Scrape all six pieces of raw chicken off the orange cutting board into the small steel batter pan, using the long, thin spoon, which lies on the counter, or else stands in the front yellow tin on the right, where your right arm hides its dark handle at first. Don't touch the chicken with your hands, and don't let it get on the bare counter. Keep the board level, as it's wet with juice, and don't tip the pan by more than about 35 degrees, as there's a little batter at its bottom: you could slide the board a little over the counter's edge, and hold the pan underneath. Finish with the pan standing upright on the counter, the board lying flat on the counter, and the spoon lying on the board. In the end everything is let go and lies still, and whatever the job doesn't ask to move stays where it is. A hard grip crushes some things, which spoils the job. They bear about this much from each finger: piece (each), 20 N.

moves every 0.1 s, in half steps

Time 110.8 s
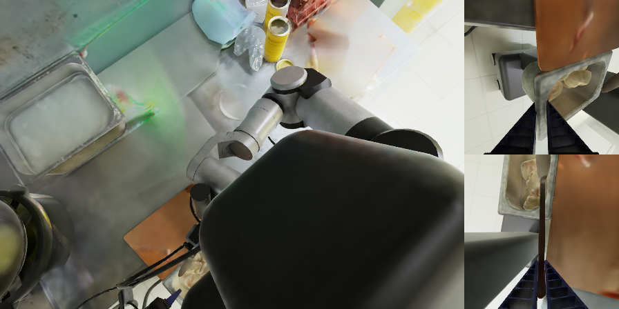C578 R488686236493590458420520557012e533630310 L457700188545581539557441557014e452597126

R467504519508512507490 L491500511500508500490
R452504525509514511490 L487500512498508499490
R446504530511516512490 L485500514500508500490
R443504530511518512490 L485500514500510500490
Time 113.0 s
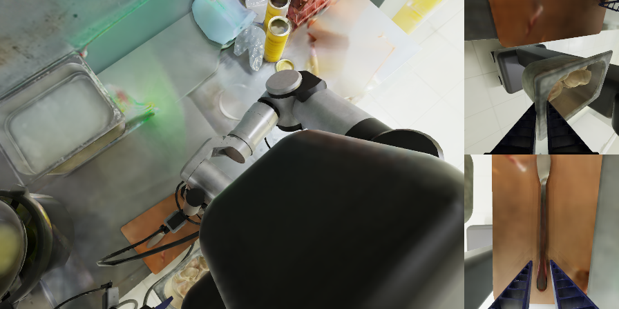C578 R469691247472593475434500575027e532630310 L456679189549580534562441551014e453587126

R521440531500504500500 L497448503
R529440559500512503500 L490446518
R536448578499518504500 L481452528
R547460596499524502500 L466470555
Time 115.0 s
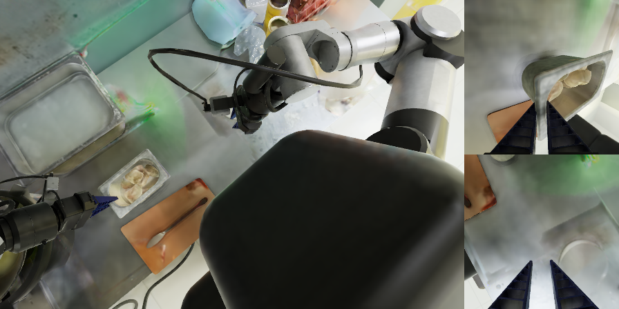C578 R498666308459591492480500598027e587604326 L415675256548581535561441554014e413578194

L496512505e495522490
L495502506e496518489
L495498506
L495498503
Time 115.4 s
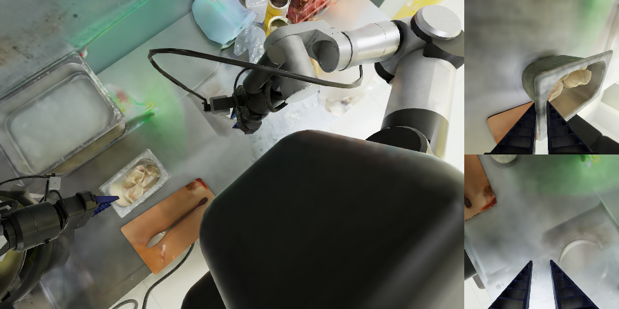C578 R498666308459591492480500598027e587604326 L415676256548581535561441553014e413580193

L495498503
L495498503
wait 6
L500502500
L500504500
L500506500
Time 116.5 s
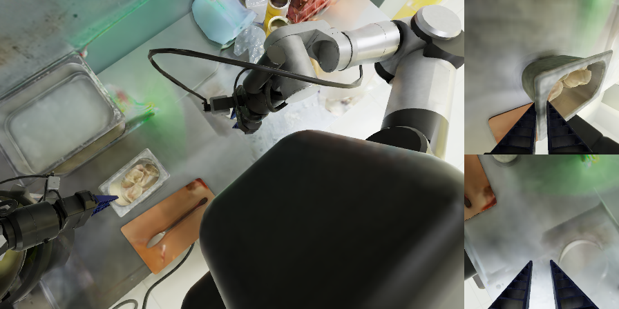C578 R498666308459591492480500598027e587604326 L415676256547581536561441553014e413580193

L500506500
L500500500
hold
hold
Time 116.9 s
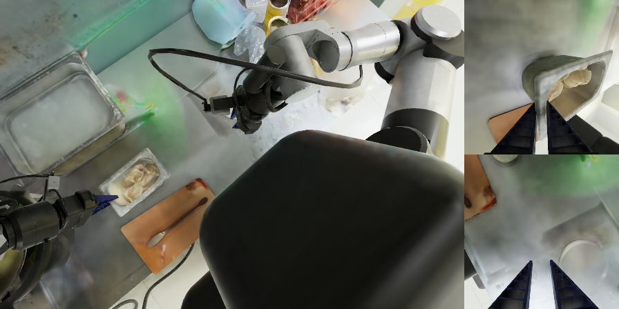C578 R498666308459591492480500598027e587604326 L415676257547581536561441553014e413580193

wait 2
L498502499500500500514
L497502497500498500512
L494496495500498500510
L491492489
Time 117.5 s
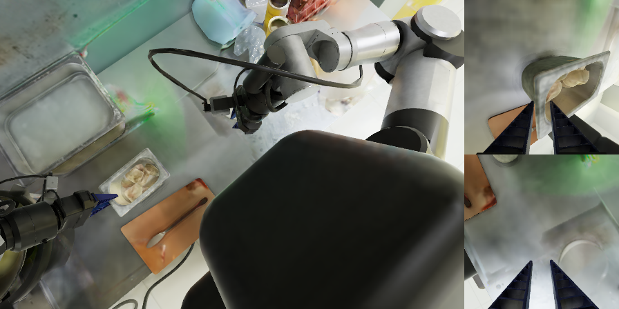C578 R498666308459591492480500598027e587604326 L414675257547580536560441553025e413580193

L483478486e498502477
L476468479e499500473
L472452481
L473440479
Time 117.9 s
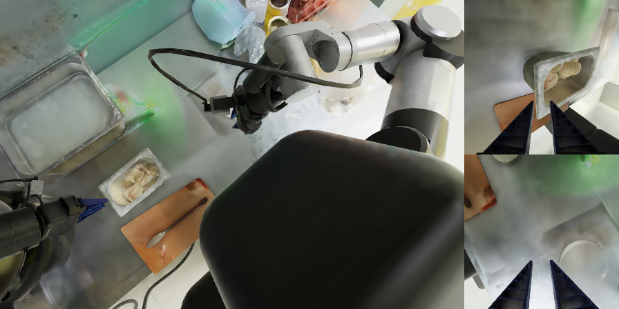C578 R498666308459591492480500598027e587604326 L410666253548580536560440553025e413578188

L475428486
L482426490
L488444492
L491464495
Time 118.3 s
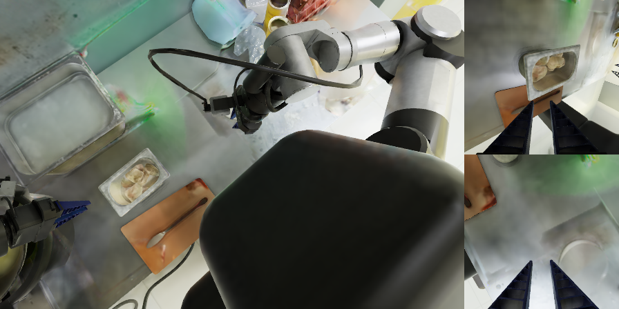C578 R498666308459591492480500598027e587604326 L408653251547580536560440553025e414573185

L495486496
L496498499
L495504496
L495504496
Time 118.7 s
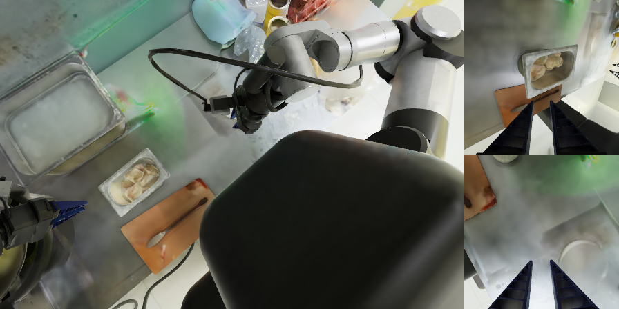C578 R498666308459591492480500598027e587604326 L408651251547580536560440553025e414572184

L497504497
L498504496
L498504496
L500504497
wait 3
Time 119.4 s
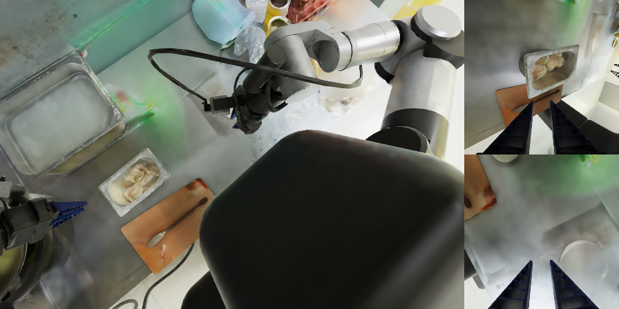C578 R498666308459591492480500598027e587604326 L407652251547581536560441553025e414572184

hold
hold
hold
hold
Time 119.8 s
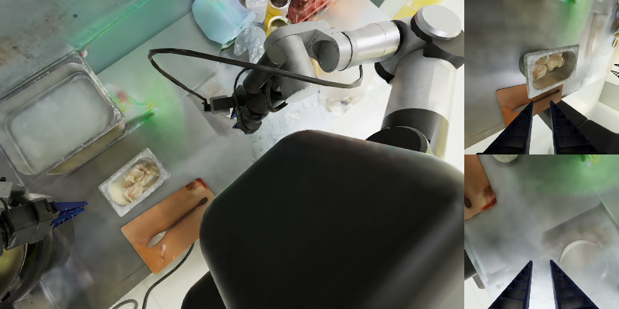C578 R498666308459591492480500598027e587604326 L407652251547581536560441554025e414572184

hold
hold
hold
hold
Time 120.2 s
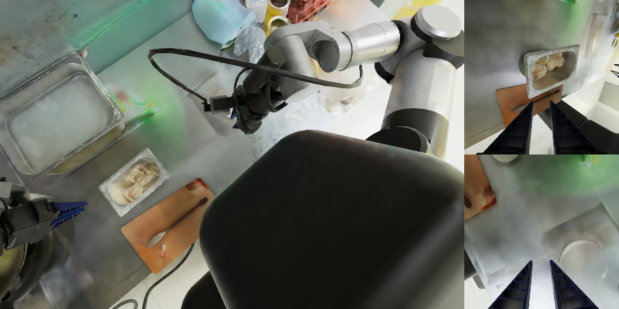C578 R498666308459591492480500598027e587604326 L407652251547581536560441554025e414572184

hold
hold
hold
hold
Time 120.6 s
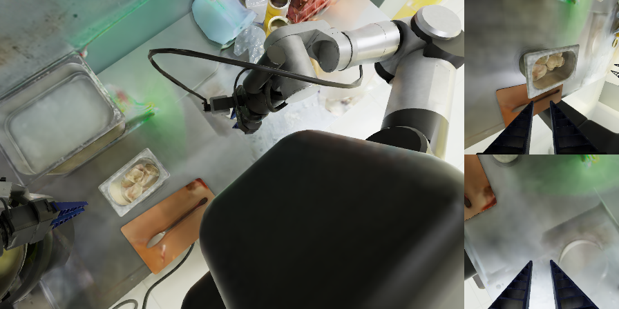C578 R498666308459591492480500598027e587604326 L407652251547581536560441554025e414572184

done
